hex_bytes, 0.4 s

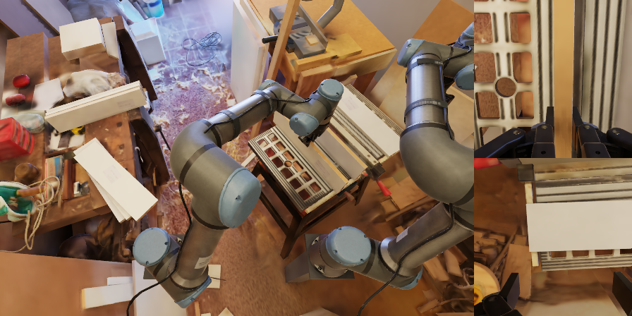R 665 785 646, 0 100 -1, -50 0 87, 87. L 280 918 568, 0 100 1, 84 -1 54, 17. Camera 1063, -1 88 48, 100 1 0

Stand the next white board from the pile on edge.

80080080080080080001080B8048038047F18007F7
